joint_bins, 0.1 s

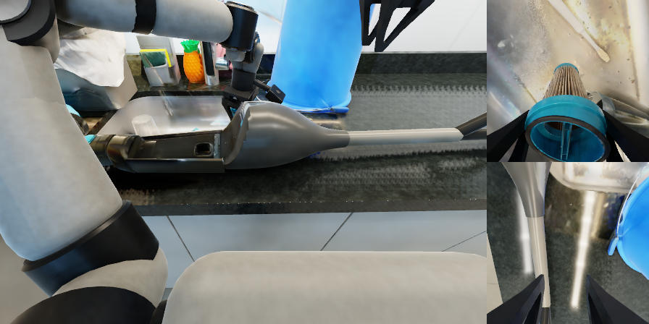R joints -134 42 -100 -79 40 16 -93, 439 -168 207, 0 0 -100, 100 9 0, 37. L joints 33 167 81 -104 54 29 -75, 534 73 0, 6 12 -99, -94 34 -1, 59. Torso joints 463. Base. Camera 63 58 290, 70 0 -71, 0 -100 0

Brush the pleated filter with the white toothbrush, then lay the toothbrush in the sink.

128 128 128 128 128 128 128 108 129 129 127 128 127 129 132 52 128 128 128 128
